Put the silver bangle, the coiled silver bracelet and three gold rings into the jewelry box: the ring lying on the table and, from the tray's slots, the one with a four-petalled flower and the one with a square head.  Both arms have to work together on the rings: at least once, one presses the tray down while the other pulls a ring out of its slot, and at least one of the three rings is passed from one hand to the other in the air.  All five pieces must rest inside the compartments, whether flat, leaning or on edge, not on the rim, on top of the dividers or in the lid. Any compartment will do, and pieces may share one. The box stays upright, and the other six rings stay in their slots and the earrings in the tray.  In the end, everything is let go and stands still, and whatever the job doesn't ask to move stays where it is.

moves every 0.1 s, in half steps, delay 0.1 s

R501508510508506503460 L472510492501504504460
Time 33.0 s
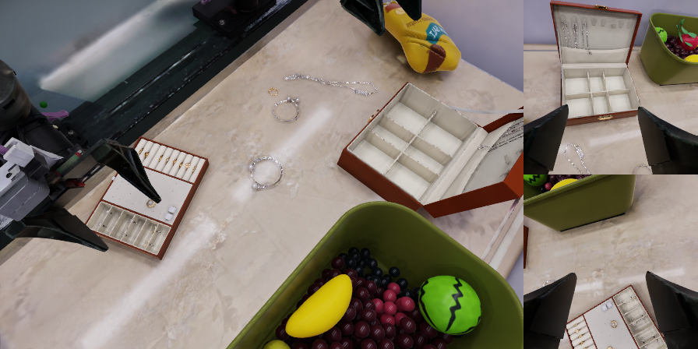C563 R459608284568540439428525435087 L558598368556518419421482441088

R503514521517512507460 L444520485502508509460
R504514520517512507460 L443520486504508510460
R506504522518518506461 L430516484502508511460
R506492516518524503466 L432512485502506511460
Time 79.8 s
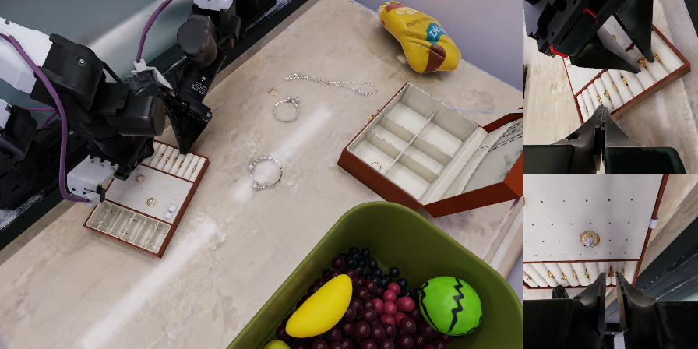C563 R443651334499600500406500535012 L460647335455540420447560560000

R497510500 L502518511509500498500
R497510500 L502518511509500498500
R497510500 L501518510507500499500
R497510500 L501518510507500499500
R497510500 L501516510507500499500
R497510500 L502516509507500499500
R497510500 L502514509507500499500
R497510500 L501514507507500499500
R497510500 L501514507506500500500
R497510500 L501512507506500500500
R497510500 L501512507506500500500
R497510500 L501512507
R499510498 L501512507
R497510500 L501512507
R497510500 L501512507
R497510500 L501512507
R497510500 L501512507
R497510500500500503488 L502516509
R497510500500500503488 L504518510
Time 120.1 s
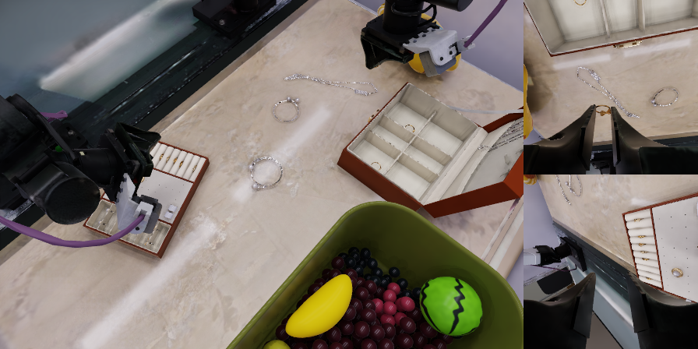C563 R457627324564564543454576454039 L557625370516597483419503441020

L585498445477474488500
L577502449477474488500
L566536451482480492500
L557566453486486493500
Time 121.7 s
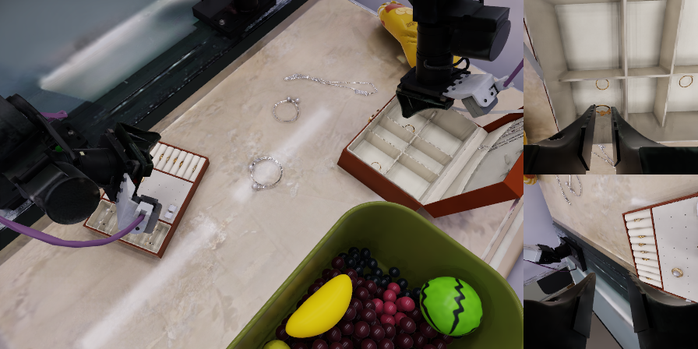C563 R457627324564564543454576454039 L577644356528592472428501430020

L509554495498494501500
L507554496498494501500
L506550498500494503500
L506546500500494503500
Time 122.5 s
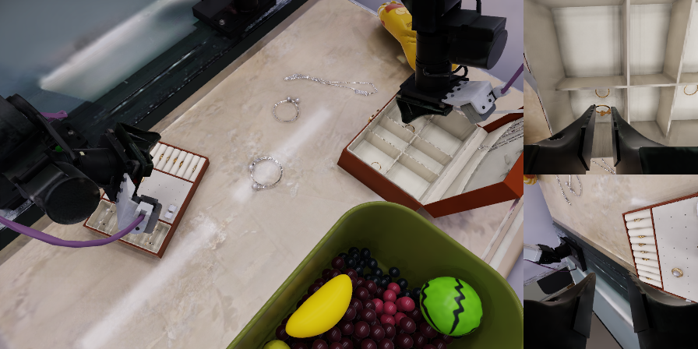C563 R457627324564564543454576454039 L578648355529592472429501430020

L501534502
L501524502
L502510499
L503498497
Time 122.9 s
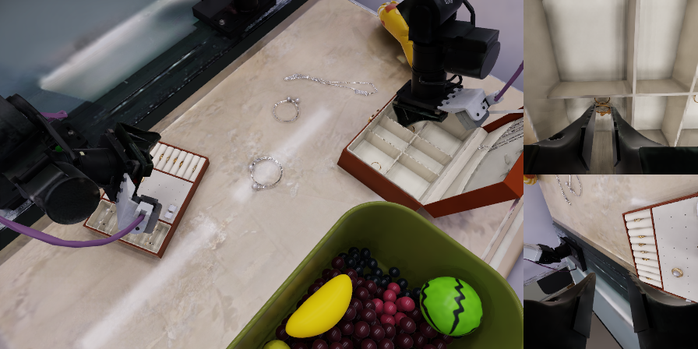C563 R457627324564564543454576454039 L578653356527592473430500428020

L502494496
L502494499
L500496500
L498496501
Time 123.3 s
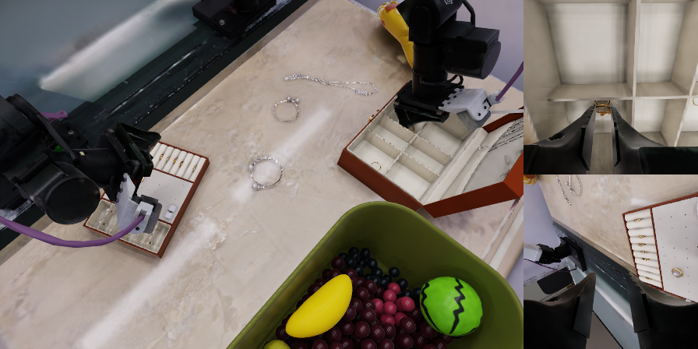C563 R457627324564564543454576454039 L579653355528592472431500428020

L498496501
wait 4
L498498501500502500514
L498498501500502500510
L498498501500502500508
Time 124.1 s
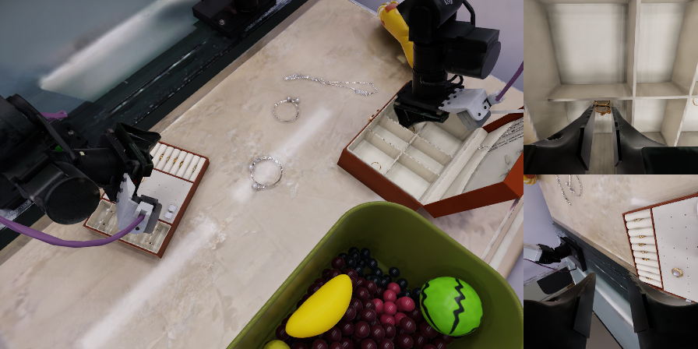C563 R457627324564564543454576454039 L579653355528592472431500428026

hold
hold
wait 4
L496464501501504502500
L494428502501508502500
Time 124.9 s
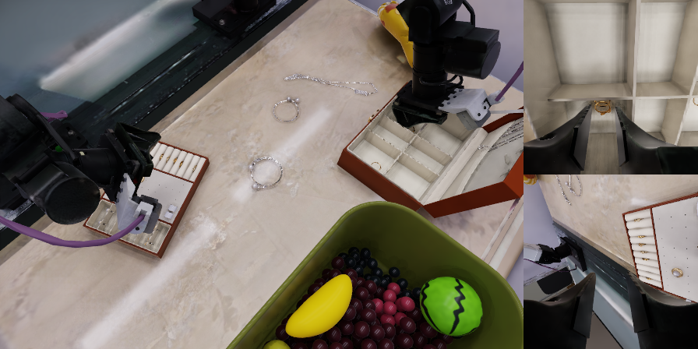C563 R457627324564564543454576454039 L578653355528592473430500428030

L473390497501516502500
L457354481497522497500
L433370471496526495494
L413402464496526495494
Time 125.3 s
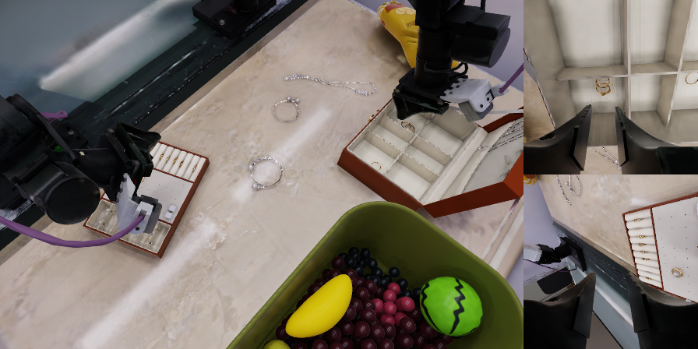C563 R457627324564564543454576454039 L575643357524594475427501432029

L398442459497528500500
L421478473500520503500
L423498482503518503500
L423502482501516502500
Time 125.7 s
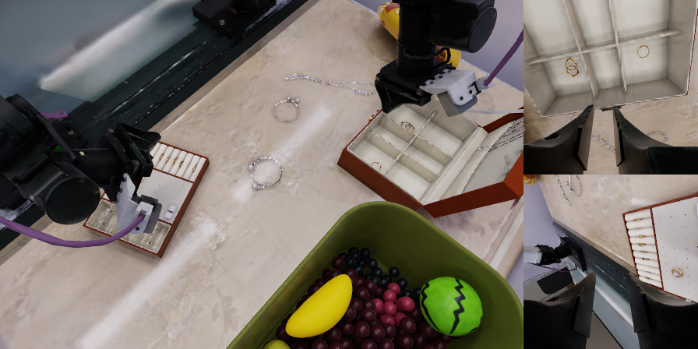C563 R457627324564564543454576454039 L562634351522593471418501442025

L412498475500518500500
L433484468495514497500
L433480460492514494500
L435484461492512494500
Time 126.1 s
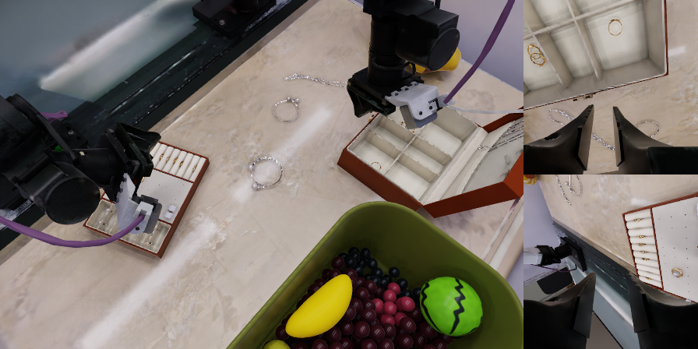C563 R457627324564564543454576454039 L550637350516595473413500450025

L425492465493512495500
L440490467493508495500
L436488463492510497500
L436488463492508497500
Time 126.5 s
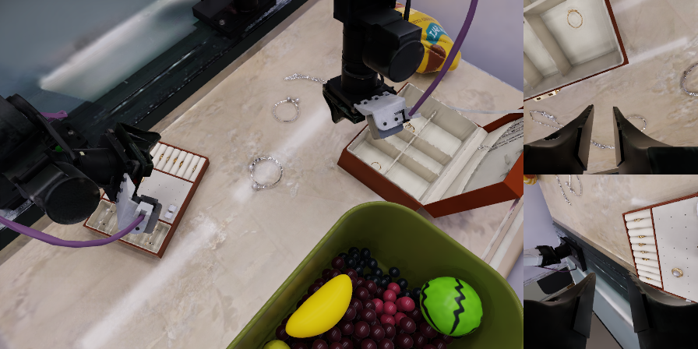C563 R457627324564564543454576454039 L539638347513595472409501458025

L425490462492510497500
L438488469492506497500
L432490464492508497500
L432490464492508497500
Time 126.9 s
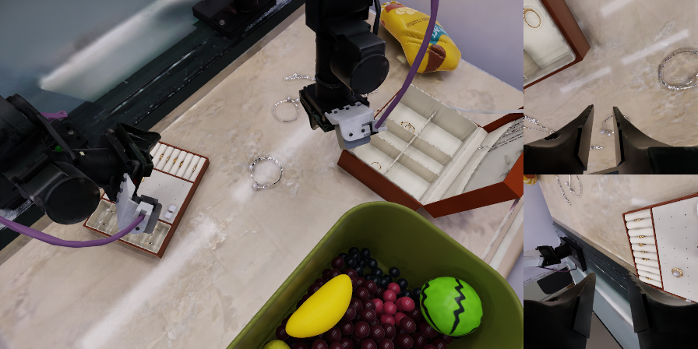C563 R457627324564564543454576454039 L528639344511595472406500466025

L422492462493510498500
L438490469493506498500
L436494466493508498500
L443498468494506500500
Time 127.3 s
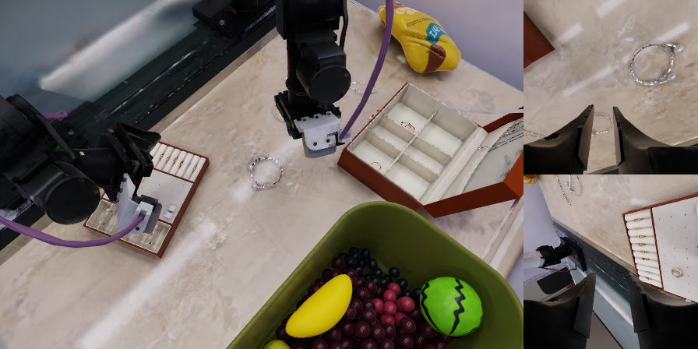C563 R457627324564564543454576454039 L517640340508595471404500473025

L444502466494506500500
L447504466494506500500
L451506465496506498500
L471506470
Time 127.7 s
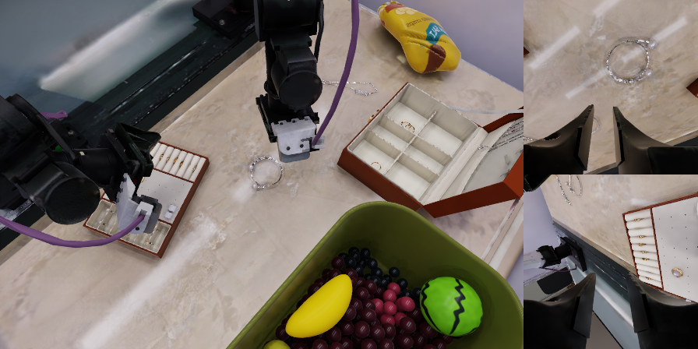C563 R457627324564564543454576454039 L509640338506595470402500479025

L485512468496500498500
L495518464496502498500
L496520461496504498500
L496518459496506498500
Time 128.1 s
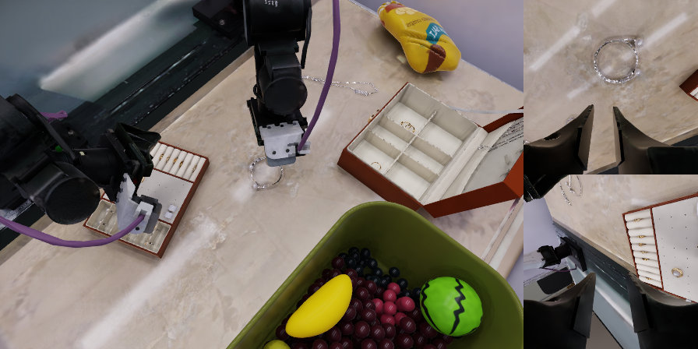C563 R457627324564564543454576454039 L506641337505596471402500482025

L496516459494508500500
L496512459493508498500
L494512460494510500500
L493510464494508500500
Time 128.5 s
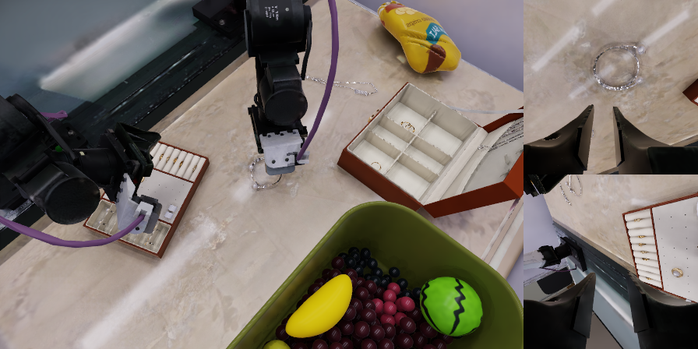C563 R457627324564564543454576454039 L506644336505596472401500484025

L494506466494506500500
L494504471494504500500
L494502471493504501500
L494502471493502501500
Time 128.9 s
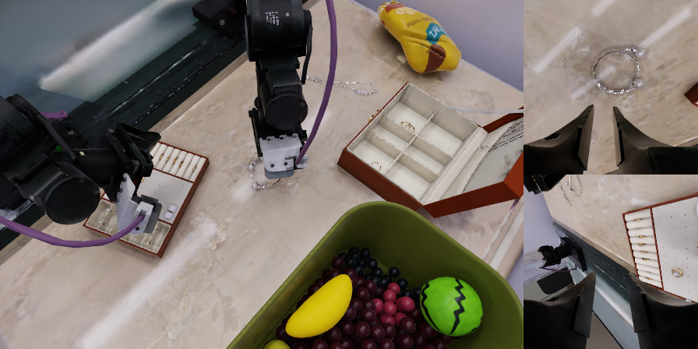C563 R457627324564564543454576454039 L506644335505596472401501485025

L492502472493502501500
L493502477
L494500484
L495500491
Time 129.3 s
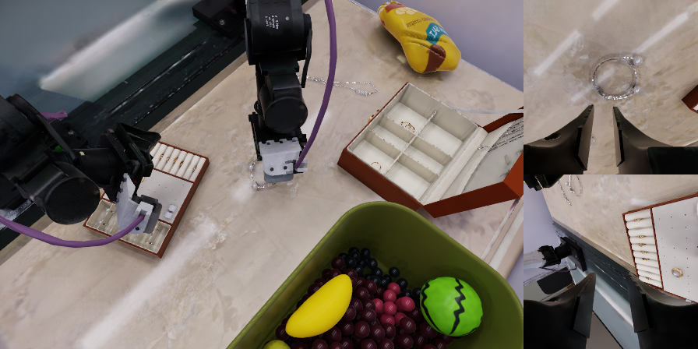C563 R457627324564564543454576454039 L506645332505595470401500486025

L498498494
hold
hold
hold
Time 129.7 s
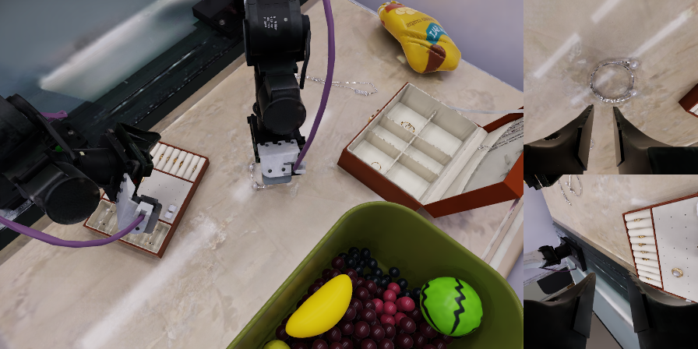C563 R457627324564564543454576454039 L506645331504595468401500486025

hold
hold
L500502503
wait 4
L513510497
L526518488
L535524483
L541524480
L536520487
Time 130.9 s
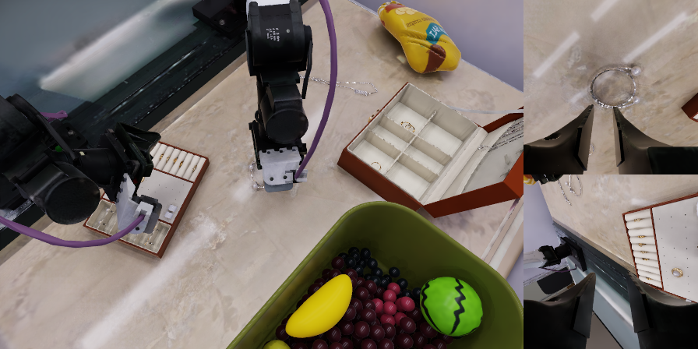C563 R457627324564564543454576454039 L507648330504595470401500486025

L525518489
L515516490
L509518492
L509522498
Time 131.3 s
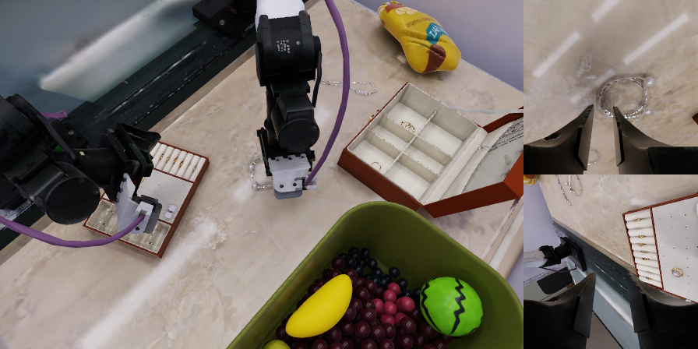C563 R457627324564564543454576454039 L510651328504595469401500486025

L508524503
L507522508
L506522510
L506522513
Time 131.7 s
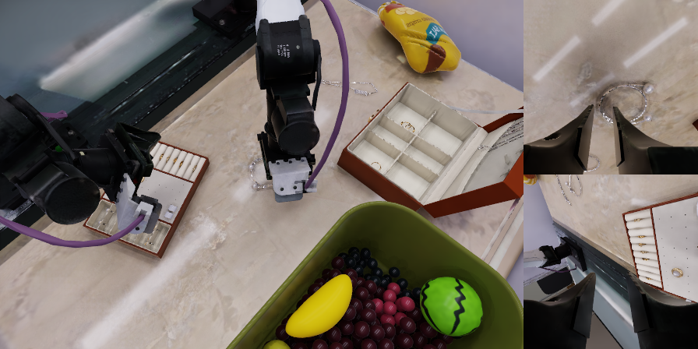C563 R457627324564564543454576454039 L510652326504594467401500486025

L506522513
L506522516
L506522516
L506522516
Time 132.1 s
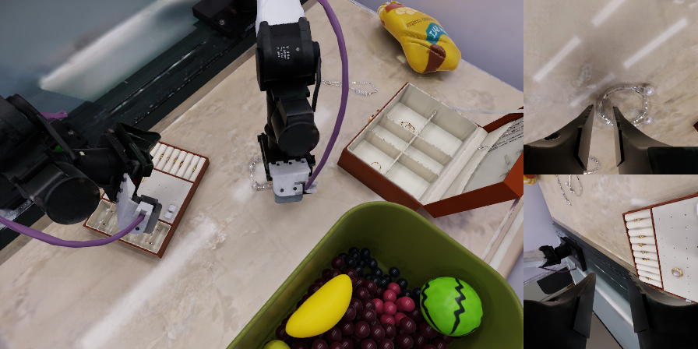C563 R457627324564564543454576454039 L510652326504594467401500486025

L506520513
L506520513
L506520516
L506520516
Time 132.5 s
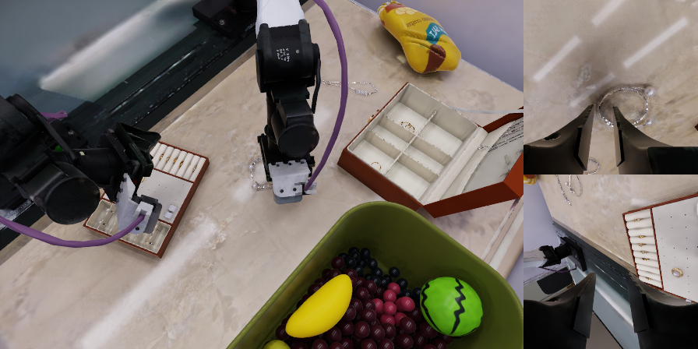C563 R457627324564564543454576454039 L510653326504594467401500486025

L504522517
L506524519
L506524519
L506522516
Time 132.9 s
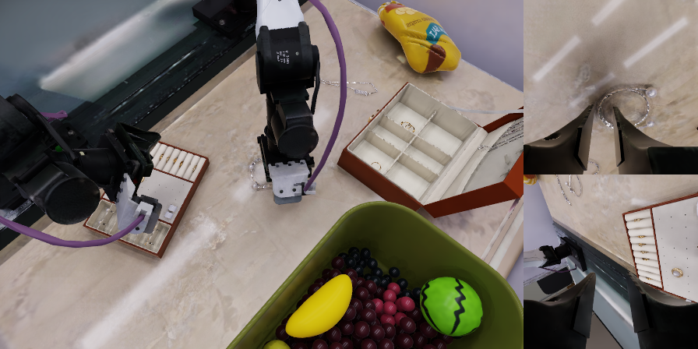C563 R457627324564564543454576454039 L510654327504594468401500486025

L506516513
L506516513
L506516513
L506516513
L506516513
L506516513
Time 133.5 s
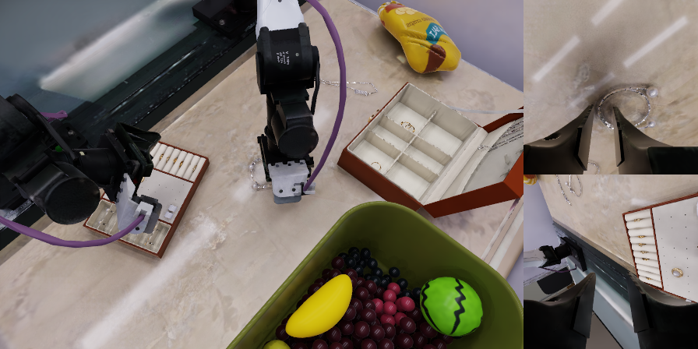C563 R457627324564564543454576454039 L510655327504594467401499486025

L506516513
L506516513
L506516513
L506516513
L506516513
L506516513
L504508507
L501502502
L501502502504500499495
L501502502504500499495
L501502502504500499490
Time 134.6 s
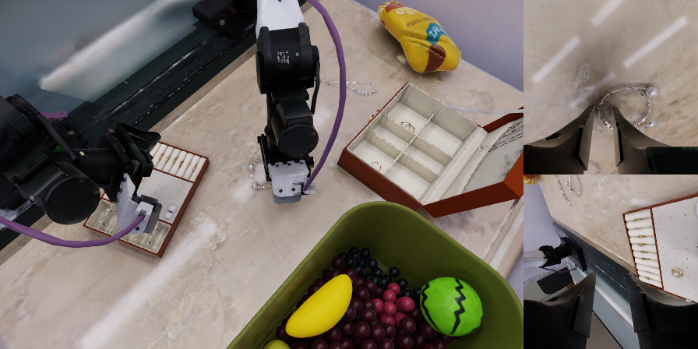C563 R457627324564564543454576454039 L510655327504594467401499487022

L503502503504500499490
L503502503504500499491
L503502503504500499494
L502502506504500499495
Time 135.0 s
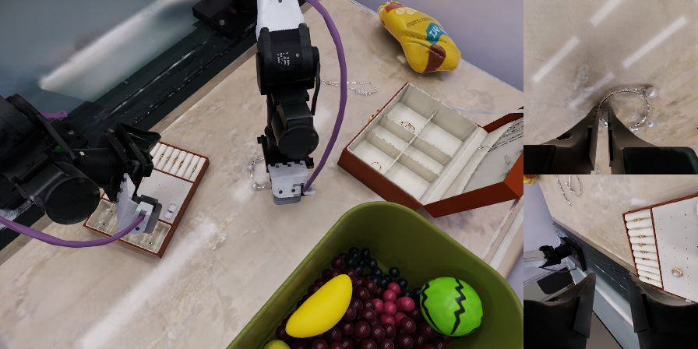C563 R457627324564564543454576454039 L510655327503594467401499487009

L502502506503500497495
L502502506
L502502506
L502502506
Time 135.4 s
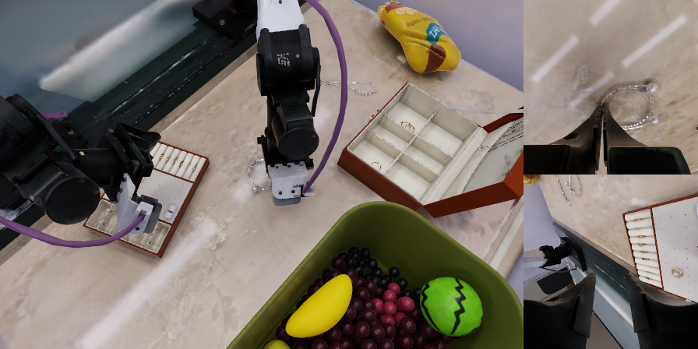C563 R457627324564564543454576454039 L510655327503595468401498487002

L502502506
L500490500503500497505
L498480494
L495468488
L490458479
L490460479
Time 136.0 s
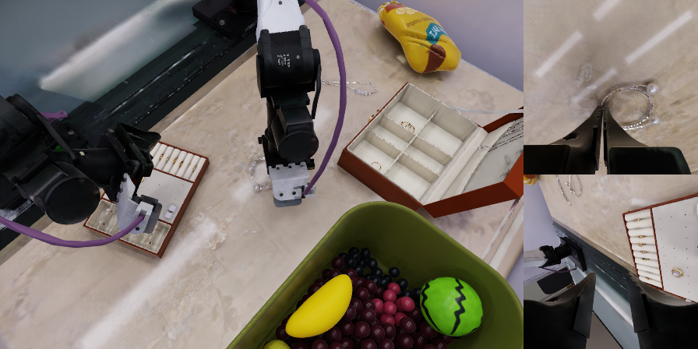C563 R457627324564564543454576454039 L511654327505596472401501487003

L487466482493500504500
L488476486494500505500
L490480488494500505500
L490480485491500505500
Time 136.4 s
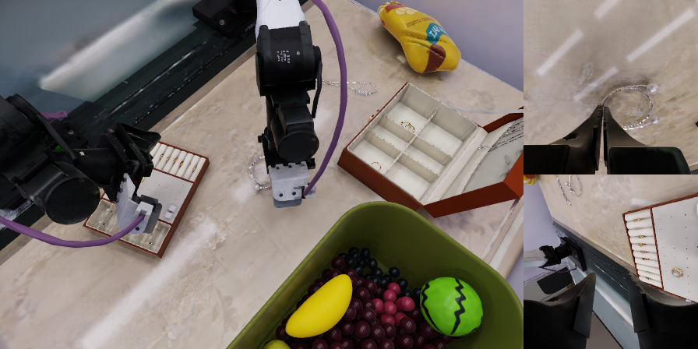C563 R457627324564564543454576454039 L511652327505596473401502487003

L490478482490500504500
L491480481490500504500
L491480481490500504500
L494480481490498504500
L494482484491498502500
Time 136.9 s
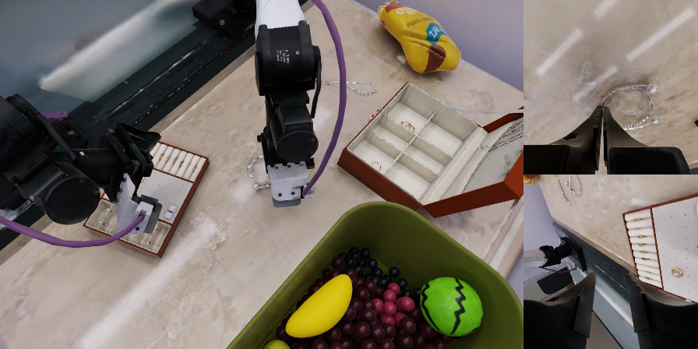C563 R457627324564564543454576454039 L510652327505596473401501487003

L497484487493498501500
L498486491
L500488494
L500490497
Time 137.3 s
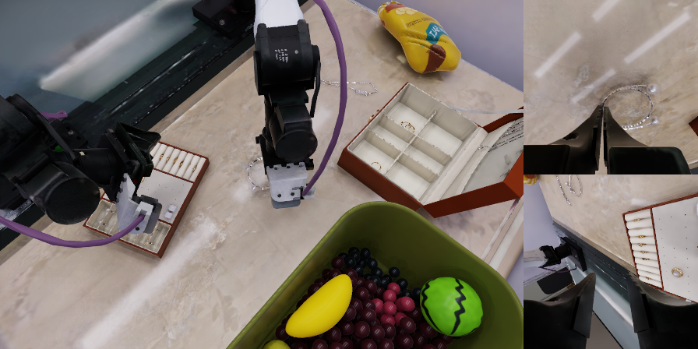C563 R457627324564564543454576454039 L509651325504595471401500486003

L502490499
L503490500
L503492500
L501494502
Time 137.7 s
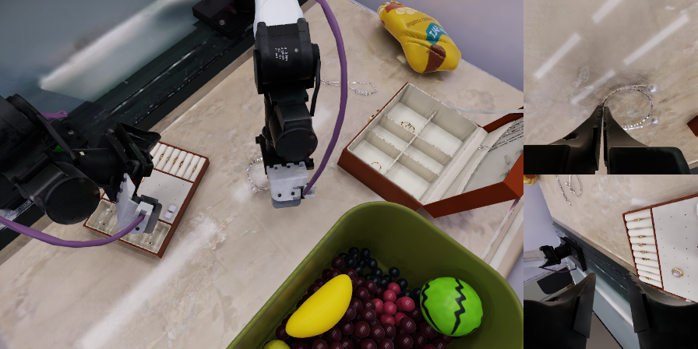C563 R457627324564564543454576454039 L509650325504595469401500486003

hold
L500504503
L501504504
L501504504
L500504503
L500504503
L501504504
L501504504
L500504503
L510478505504494489500
L519450507506488479500
L546438513506484474500
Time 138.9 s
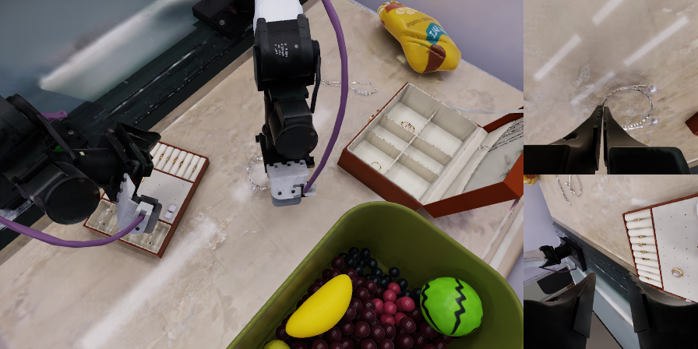C563 R457627324564564543454576454039 L510649325506595469401501486003

L570432516505480469500
L589442529507480468500
L579460530509482474500
L588464532509482474500
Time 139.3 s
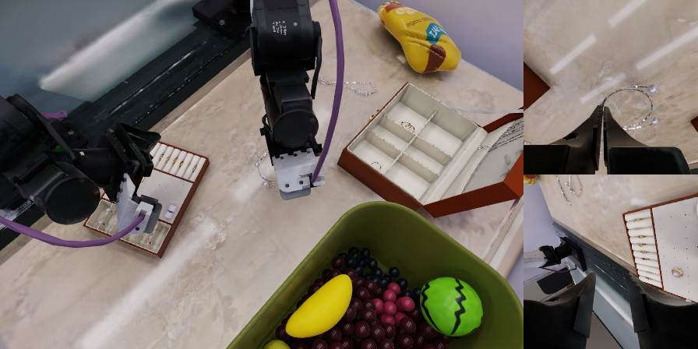C563 R457627324564564543454576454039 L516640325519594470403513480003

L591460529509482471500
L600456530509482468500
L583460526508486472500
L587462528508486472500
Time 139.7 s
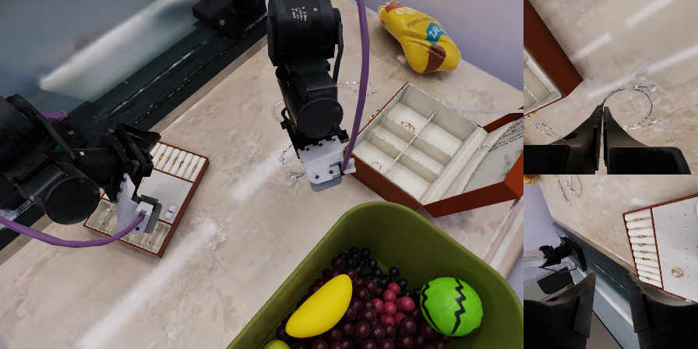C563 R457627324564564543454576454039 L527636328532591474407524472003

L591464532509486471500
L600454533509484468500
L587458528509486471500
L590462528509486471500
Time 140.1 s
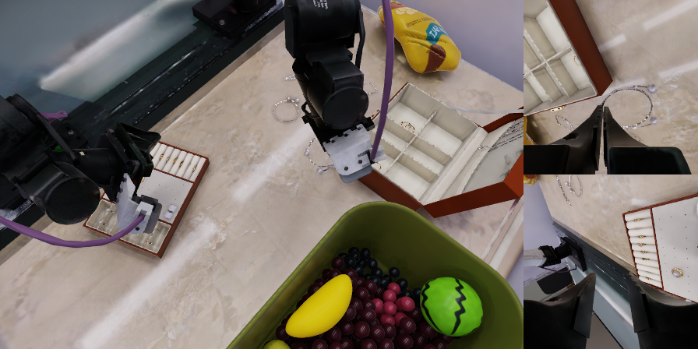C563 R457627324564564543454576454039 L538631330543588478412534466003

L587474530512486471500
L586482532513486473500
L583484529513486473500
L566492522513490478500
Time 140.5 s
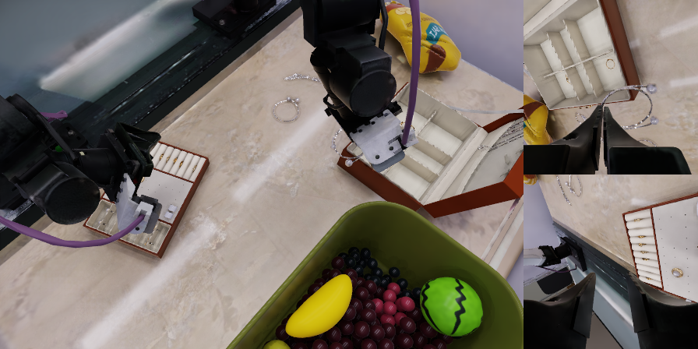C563 R457627324564564543454576454039 L548626333553582481419544461003

L555506518513492481500
L547520515513494484500
L546528513512494487500
L546532513512494487500
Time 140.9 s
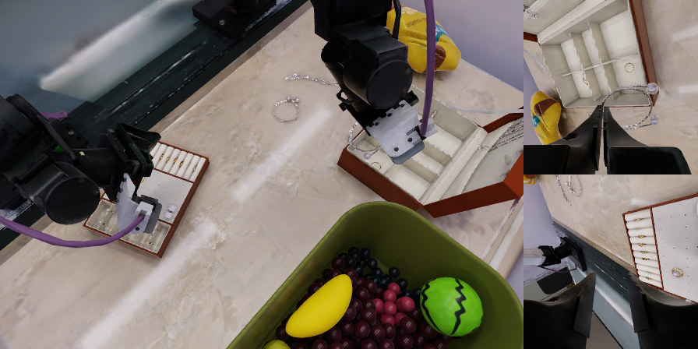C563 R457627324564564543454576454039 L554623334560579484424549458003

L541538514514494488500
L539542514514494488500
L537548515515494490500
L536550517516494491500
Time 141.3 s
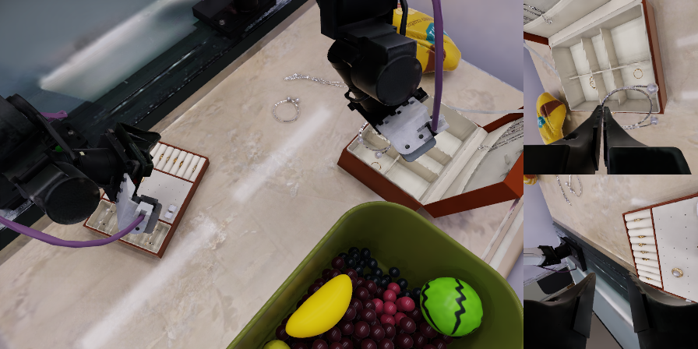C563 R457627324564564543454576454039 L557622335563576484426552456003

L533548517516494494500
L526548515516494494500
L520548514516496497500
L518546511515496495500
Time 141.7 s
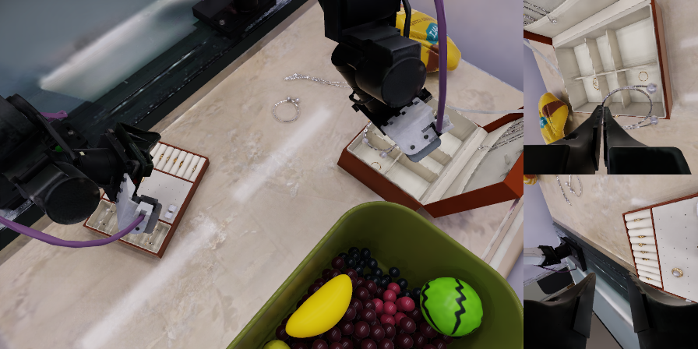C563 R457627324564564543454576454039 L559622335565575485428553456003

L518544511515498495500
L518544511515498495500
L513542512514498498500
L510532512510498499500
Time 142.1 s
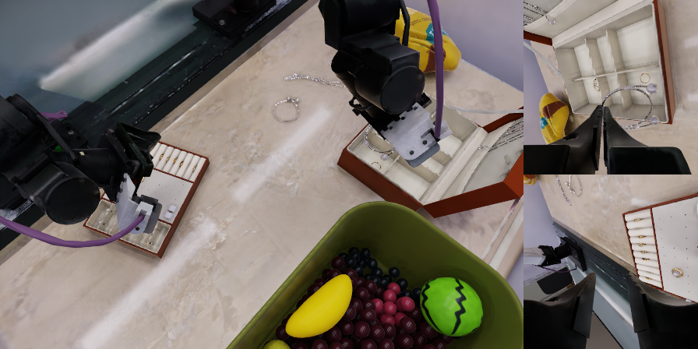C563 R457627324564564543454576454039 L561625335566574487429556457003

L507512508
L503496503
L500488497
L499490496
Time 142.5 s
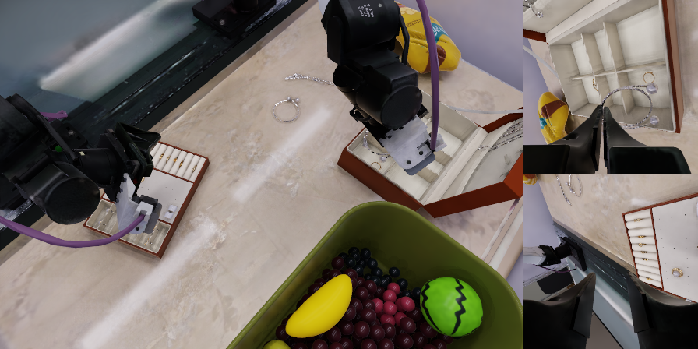C563 R457627324564564543454576454039 L562629337566575491429558459003

L497490497
L497490497
L497490497
L497490497
L499490498
L499492498
L499492498
L502498496
L505504496
L505514496
L503524497
L502530499
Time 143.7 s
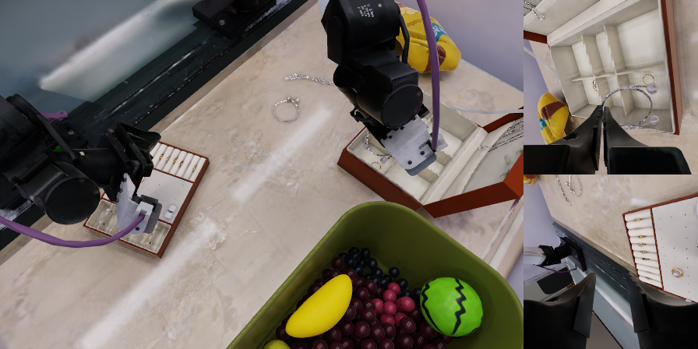C563 R457627324564564543454576454039 L562629336566574490430557458003

L501530502
L503528500
L503528500
L501536504
